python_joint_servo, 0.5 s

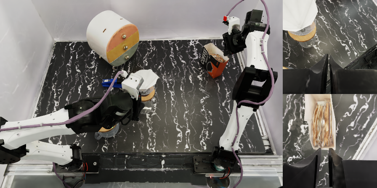R joints -15 122 120 -59 -22 -33, 492 -391 181, 54 23 -81, 41 -91 1, 14. L joints -75 64 66 -35 -32 -31, 152 10 285, 70 -56 -45, -54 -82 18, 0. Camera -210 -15 952, 52 4 -85, 1 -100 -4
right.servo_j([-0.261, 2.129, 2.095, -1.022, -0.380, -0.577])
right.gripper.move(0.014)
left.servo_j([-1.317, 1.113, 1.155, -0.603, -0.561, -0.536])
left.gripper.move(0.000)

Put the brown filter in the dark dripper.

right.servo_j([-0.264, 2.148, 2.099, -1.018, -0.375, -0.582])
